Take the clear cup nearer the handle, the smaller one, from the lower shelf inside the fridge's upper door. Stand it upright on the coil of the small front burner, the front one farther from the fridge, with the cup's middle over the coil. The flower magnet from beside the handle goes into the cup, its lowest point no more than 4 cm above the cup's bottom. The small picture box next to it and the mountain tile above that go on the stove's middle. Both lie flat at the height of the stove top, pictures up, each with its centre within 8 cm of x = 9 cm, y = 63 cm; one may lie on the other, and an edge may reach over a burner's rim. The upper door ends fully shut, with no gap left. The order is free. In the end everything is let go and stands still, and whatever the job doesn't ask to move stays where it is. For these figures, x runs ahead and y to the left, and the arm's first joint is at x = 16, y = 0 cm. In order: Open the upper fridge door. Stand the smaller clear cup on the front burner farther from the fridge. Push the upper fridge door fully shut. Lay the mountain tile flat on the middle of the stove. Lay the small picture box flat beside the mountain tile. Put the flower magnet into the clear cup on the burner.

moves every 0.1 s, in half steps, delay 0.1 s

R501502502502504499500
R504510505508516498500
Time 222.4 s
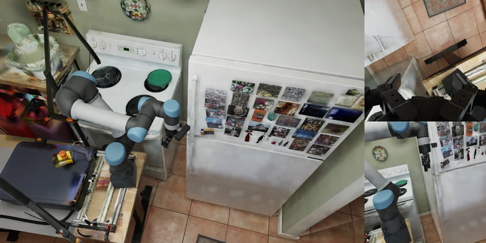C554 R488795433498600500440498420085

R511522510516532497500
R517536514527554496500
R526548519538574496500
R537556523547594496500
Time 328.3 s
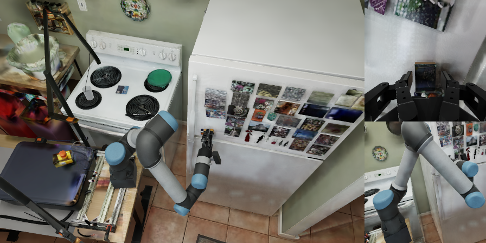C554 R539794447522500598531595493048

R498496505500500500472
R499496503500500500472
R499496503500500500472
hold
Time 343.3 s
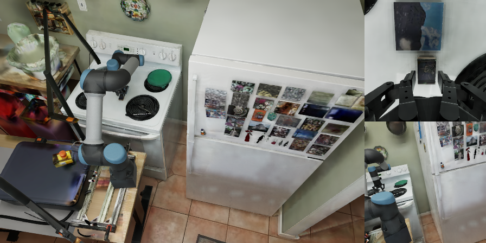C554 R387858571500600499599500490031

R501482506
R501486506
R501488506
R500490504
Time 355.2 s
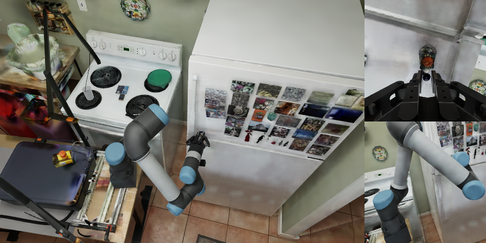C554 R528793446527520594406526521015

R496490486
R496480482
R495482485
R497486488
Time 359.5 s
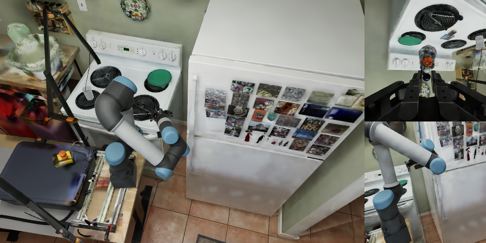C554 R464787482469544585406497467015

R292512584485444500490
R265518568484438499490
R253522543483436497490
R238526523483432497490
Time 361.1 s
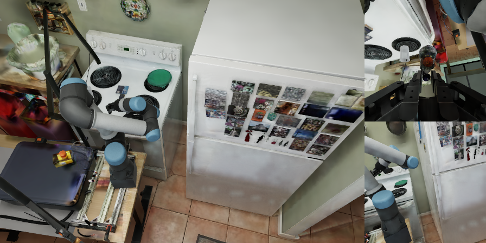C554 R392794493428557540445488417015

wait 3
R503496503
R510490508500496500490
R523478516503490501490
R537468532503482503490
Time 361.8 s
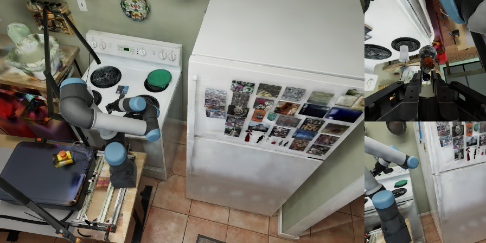C554 R392794493428557539446488417015

R550458552506474504490
R557454575507468506490
R557454606509460505490
R549462636510454507490
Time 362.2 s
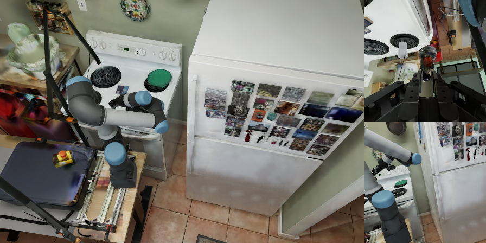C554 R397790498423555533454490412015

R531474668510450508490
R503494699511446510490
R466516723509442511490
R421540736508440514490
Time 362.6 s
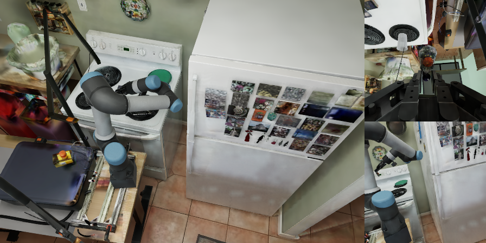C554 R402786516416551519474493404015

R423538687507454510490
R385556685505454511490
R346574678505454511490
R369562637502464510490
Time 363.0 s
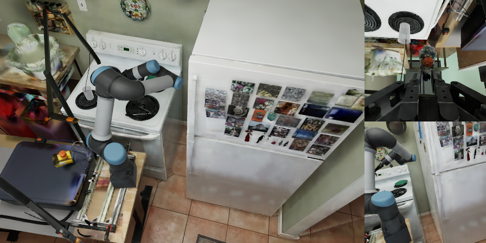C554 R393791541412547502496496400015

R333580636502462510490
R303594623501460513490
R336578593500468509490
R309590583501466511490
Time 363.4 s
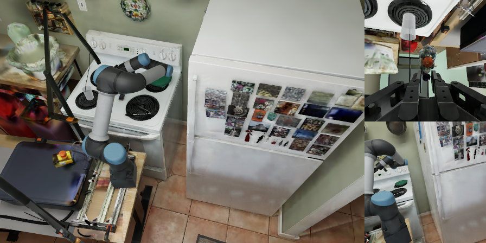C554 R374800558411544488513498401015

R295598566500466509490
R284604551500466509490
R288602536500468509490
R311590521499472507490
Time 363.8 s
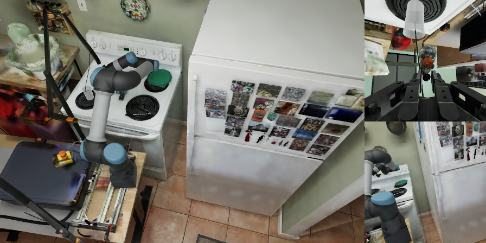C554 R350811567412540475527499404015

R357570510499480507490
R405546504498486505490
R446528503499492503490
R472514502
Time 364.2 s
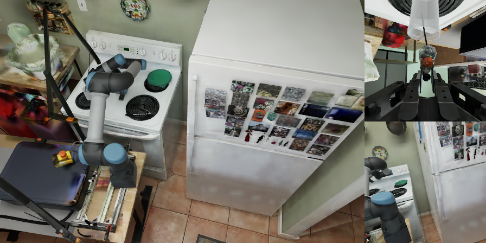C554 R331820568414538466536500407015

R487506501
R495504503
R497502503
hold
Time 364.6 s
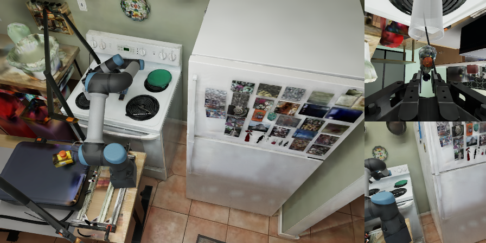C554 R329821568414538465538500407015

hold
hold
hold
hold
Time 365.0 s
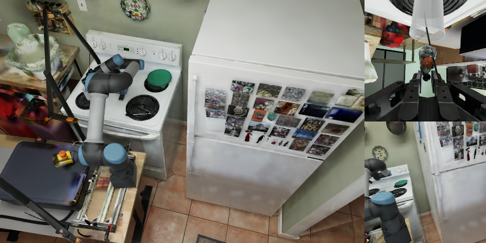C554 R329821569414537465538500407015

hold
R499512498502500495490
R499524498504500489490
R497536497506500484490
R497542497507500481490
R495546498509500481490
R495548498509500481490
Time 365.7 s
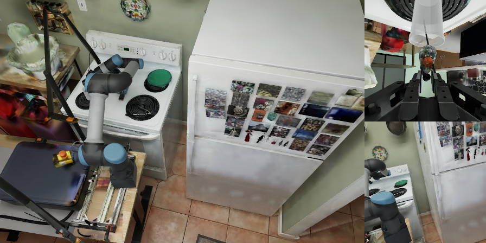C554 R329825568416543466538499407015

R495550498510500478490
R495550498511500480490
R495550498510500478490
R495550498510500478490
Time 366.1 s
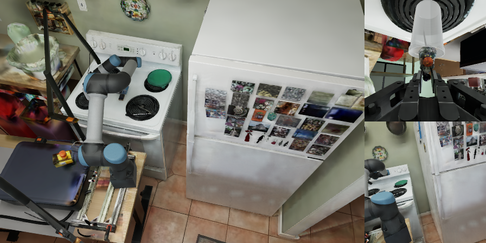C554 R328830568420550467537499407015

R495548498509500481490
R495546498509500481490
R495544498510500482490
R496536500508500483490
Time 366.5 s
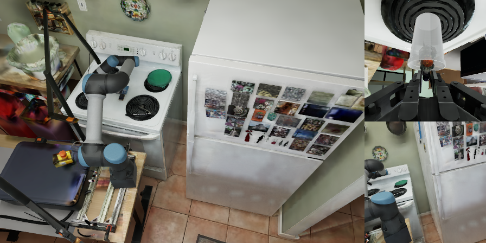C554 R327836568425558469537499407015

R496530500507500486490
R497520499505500491490
R498512501504500494490
R500506500
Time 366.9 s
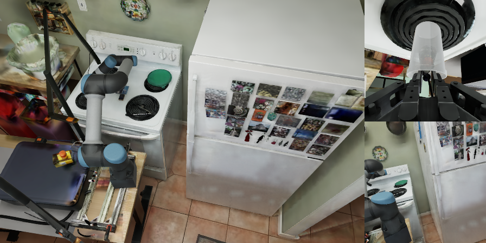C554 R327840568428563471537499407015

hold
R500500500502498499514
R500498500502498499506
R500498500502498499506
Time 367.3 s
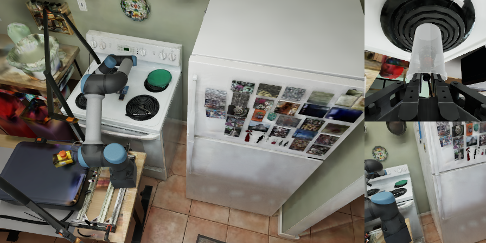C554 R327841568429564471537499407015

R500498500502500499506
hold
hold
hold
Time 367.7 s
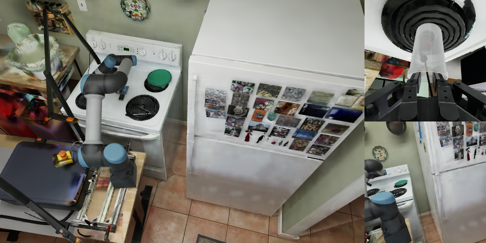C554 R327841568429564471538500407021

hold
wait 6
R501494502499500503500
R503490503498500505500
R509478505495500509500
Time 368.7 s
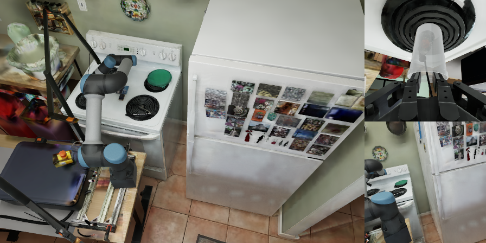C554 R327841567429564471537500407021

R514470507494500511500
R517464508493500514500
R514470507495500513500
R517470508495500513500
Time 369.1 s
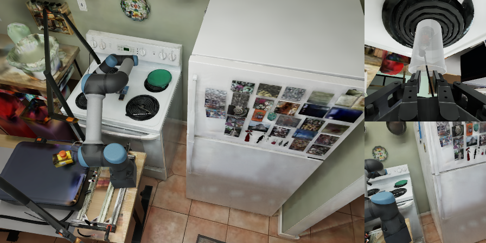C554 R328837568427561470538500407021

R517468508493500514500
R519464509492500517500
R517472508493500514500
R517472508493500514529
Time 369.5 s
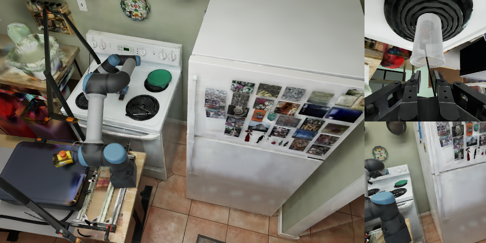C554 R329833569423556469538500407021

R517474508492500512529
R511480506495500509529
R509488505496500506529
R506496504497500503518
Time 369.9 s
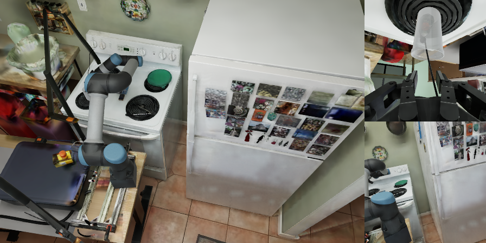C554 R331829569421551468538500407039

R505500502
R503504503
R503504501
R503504501
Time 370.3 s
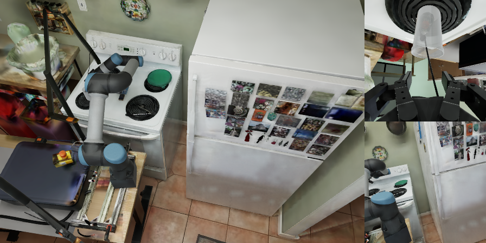C554 R331828569420551467538500408050

R503504501
hold
hold
hold
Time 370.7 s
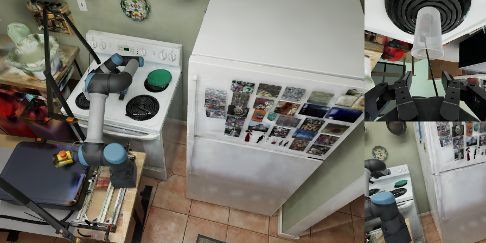C554 R332829570420550467538500407050

hold
hold
hold
hold
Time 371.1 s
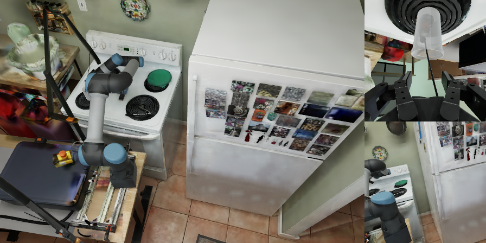C554 R332829570420550467538500407050

hold
hold
hold
hold
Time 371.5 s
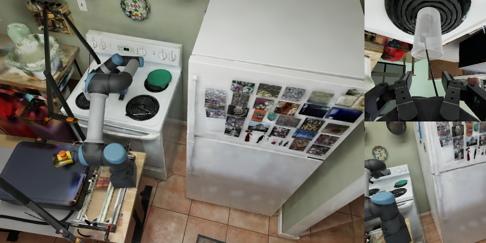C554 R332829570420550467538500407050

hold
hold
hold
hold
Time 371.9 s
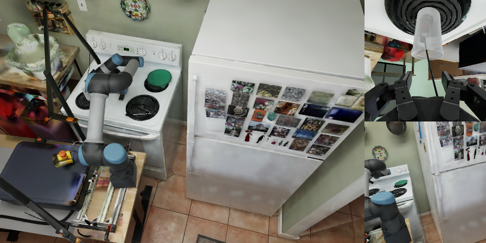C554 R332829570420550467538500407050

done
